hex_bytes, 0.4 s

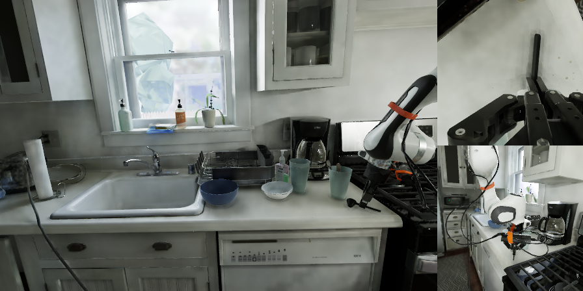R 540 434 781, -19 97 14, -60 0 -80, 5. Camera 452, -1 22 98, 100 4 0

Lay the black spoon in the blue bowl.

73883A67A8047FE7F4FFF
